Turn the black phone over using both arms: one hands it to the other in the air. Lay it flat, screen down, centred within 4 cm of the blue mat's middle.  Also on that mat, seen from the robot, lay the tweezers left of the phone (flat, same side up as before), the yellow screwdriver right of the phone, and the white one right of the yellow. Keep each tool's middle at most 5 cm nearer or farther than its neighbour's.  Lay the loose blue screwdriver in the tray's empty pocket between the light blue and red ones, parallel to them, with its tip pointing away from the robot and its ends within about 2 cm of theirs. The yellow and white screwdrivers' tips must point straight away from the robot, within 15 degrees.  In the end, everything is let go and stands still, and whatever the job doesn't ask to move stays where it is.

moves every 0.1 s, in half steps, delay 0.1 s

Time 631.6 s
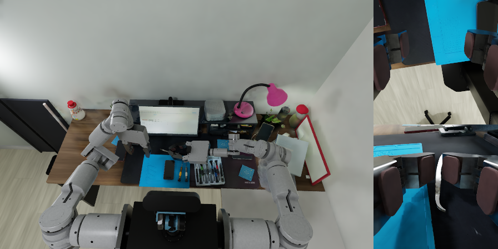C556 R465826412407531518521505598016e585720359 L425781387500600500597500476093e377732365

R490500498 L483492505500502500500
R486500497 L477490505500504500500
R483500497 L473490507500504500500
R483500497 L473490507500504500500
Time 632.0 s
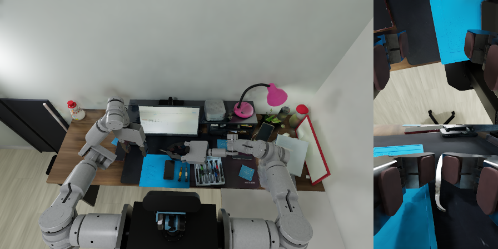C556 R462826411407531518521505598016e584720359 L421779388500600500596500473091e374731365

R483500497 L474490505500504500500
R483500497 L476488507500504500500
R483500497 L476488507
R480498497501502499500 L473490507500504500505e472486500
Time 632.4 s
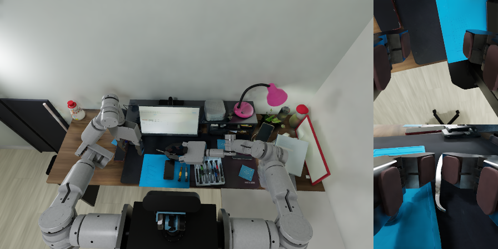C556 R459826411407531518521505598016e582721359 L415777389500600500595500470092e370729365

R477498497 L473490507e470486498
R476498496e476500498 L473490507500504500500
R476500496e475502497 L474490505500506500506
R480502494 L477490505
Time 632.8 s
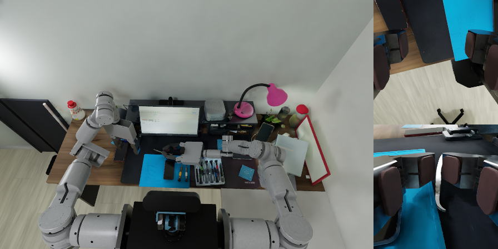C556 R454825410407531519522505597016e579720358 L410775390500600500594500467094e365727365

R477500494 L483492505
R473500493 L487494504500502500506
R472498491 L487494504
R475498491 L487494504
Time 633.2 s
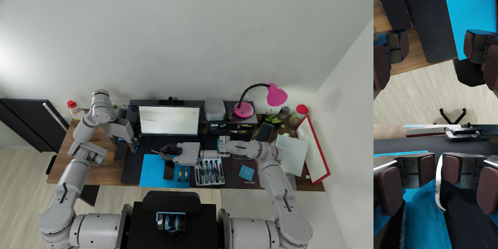C556 R450826409407531519522504598016e576720358 L406773391500600500594500465090e363726365

R478500486 L493498501500502500507
R478500483
R478500480 Le490494498
R479500481 L500500500500500500506e490494498
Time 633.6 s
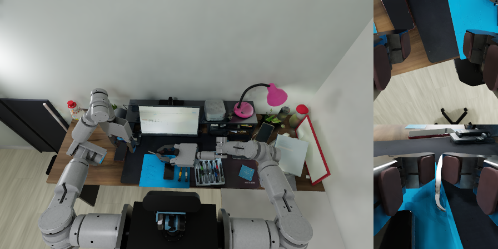C556 R445826406407531519522504598016e574720358 L405773392500600500593500464092e362725364

R485500479
R489500474
R490500473 L500500500500500500506
R490500473
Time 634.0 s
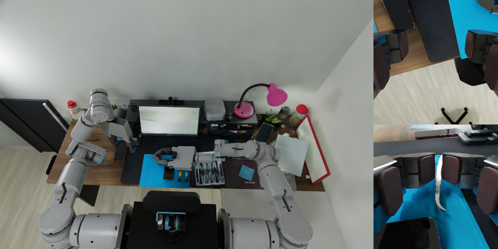C556 R442826401407531519521504598016e573720358 L405773392500600500593500464092e361725364

R493500473
R497500475 L500500500500500500506
R499500473
R499500473
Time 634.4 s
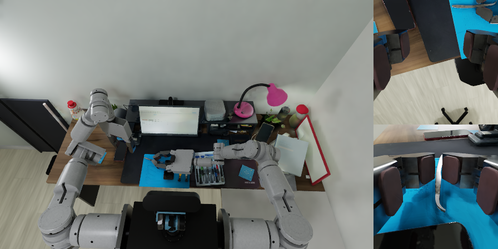C556 R439826394407531518521504598016e573719358 L404773392500600500593500464091e361725364

R499500473
R500500475
R500502477
R499502479
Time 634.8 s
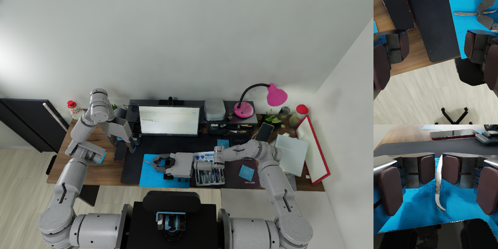C556 R439826389407531518521504598016e575718358 L404773392500600500593500464093e361725364

R499500482
R500500483
R502500484
R500500486
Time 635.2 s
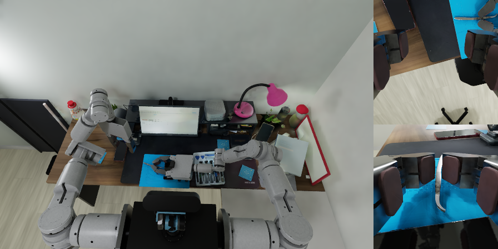C556 R439826385407531518521504598016e576718358 L404773392500600500593500464092e361725364

R499500487
R500502489
R500502489
R500500489 L500500500500500500505
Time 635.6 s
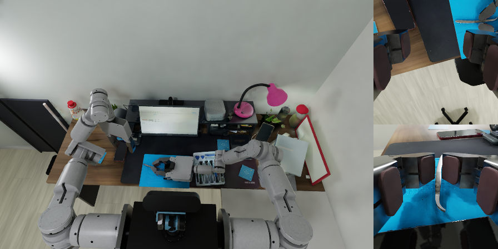C556 R439826383407531518521504598016e576719358 L404773392500600500593500464092e361725364

R500500492
R500502494
R500502494 L500500500500500500505
R500502492
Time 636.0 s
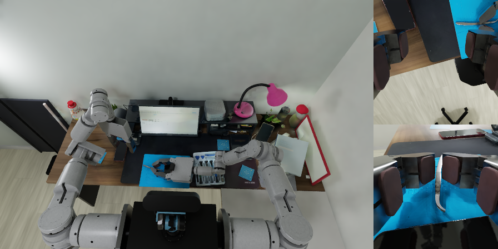C556 R439826381407531518521504598016e577719358 L404773392500600500593500464094e361725364

R500502494
R500502494 L500500500500500500506
R500502494
R499502496
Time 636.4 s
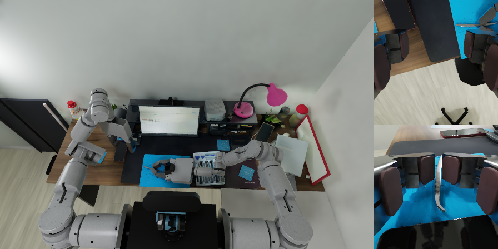C556 R439826380407531518521504598016e577719358 L404773392500600500593500464090e361725364

R500502497 L500500500500500500507
R501502496
R500502494
R499502496 L500500500500500500506
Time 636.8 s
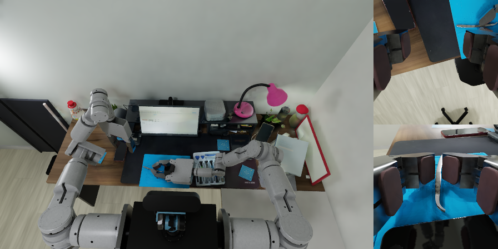C556 R439827379407531518521504598016e577720358 L404773392500600500593500464092e361725364

R499502496
R500502494
R501502496 L501500499500500500506
hold
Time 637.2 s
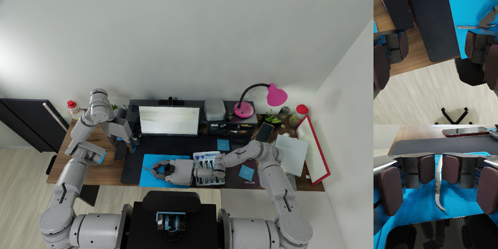C556 R439827378407531518521504598016e577720358 L404773392500600500593500464092e361725364

hold
L500500500500500500506
hold
hold
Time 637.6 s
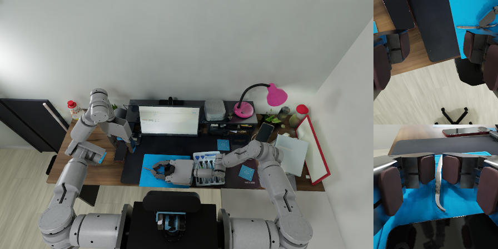C556 R439827378407531518521504598016e577720358 L404773392500600500593500464091e361725364

hold
hold
hold
hold
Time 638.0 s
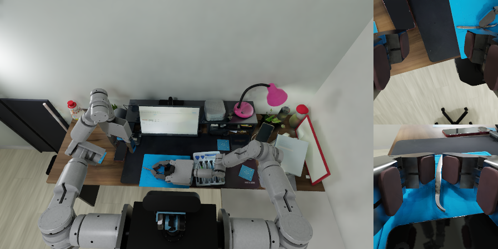C556 R439827378407531518521504598016e577720358 L404773392500600500593500464093e361725364

hold
hold
hold
hold
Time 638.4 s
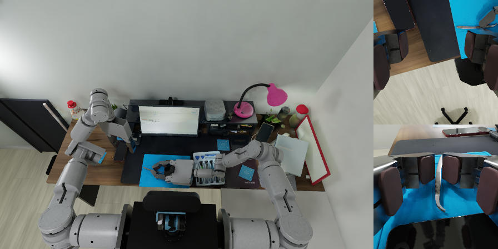C556 R439827378407531518521504598016e577720358 L404773392500600500593500464091e361725364

hold
hold
hold
L500500500500500500505
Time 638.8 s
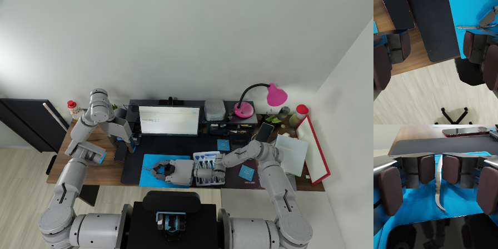C556 R439827378407531518521504598016e577720358 L404773392500600500593500464092e361725364

hold
hold
L500500500500500500505
hold
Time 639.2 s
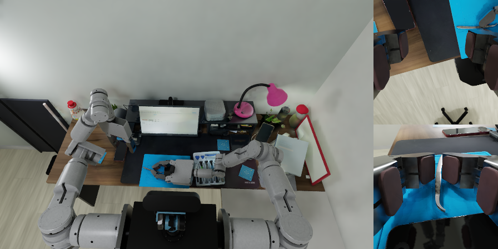C556 R439827378407531518521504598016e577720358 L404773392500600500593500464094e361725364

hold
L500500500500500500506
hold
hold
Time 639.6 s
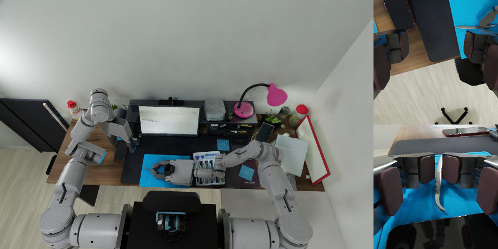C556 R439827378407531518521504598016e577720358 L404773392500600500593500464090e361725364

L500500500500500500507
hold
hold
L500500500500500500506
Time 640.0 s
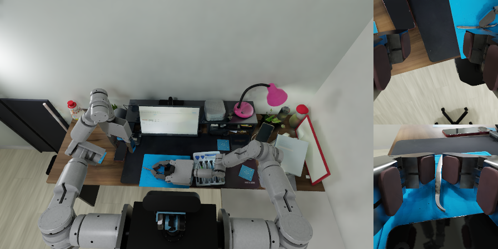C556 R439827378407531518521504598016e577720358 L405773392500600500593500464092e361725364

hold
hold
L500500500500500500506
hold
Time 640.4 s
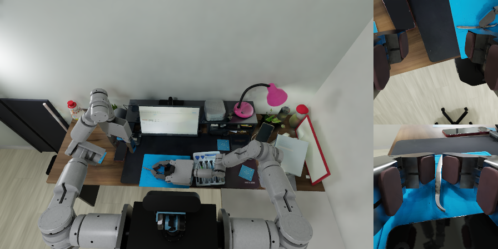C556 R439827378407531518521504598016e577720358 L405773392500600500593500464092e361725364

hold
L500500500500500500506
hold
hold
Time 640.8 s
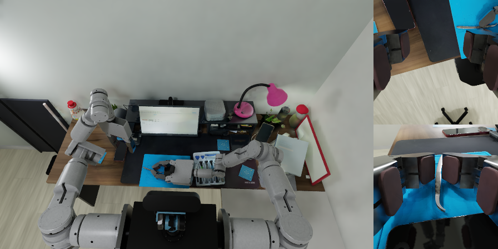C556 R439827378407531518521504598016e577720358 L405773392500600500593500464090e361725364

hold
hold
hold
hold
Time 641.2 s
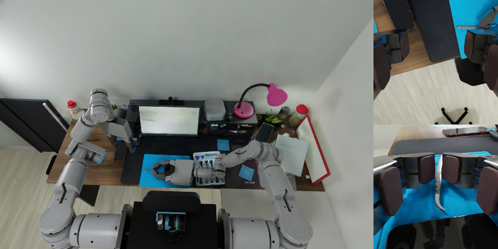C556 R439827378407531518521504598016e577720358 L405773392500600500593500464093e361725364

hold
hold
hold
hold
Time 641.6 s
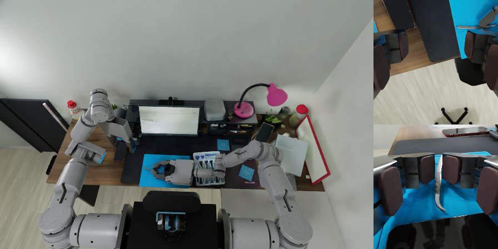C556 R439827378407531518521504598016e577720358 L405773392500600500593500464091e361725364

hold
hold
hold
L500500500500500500505
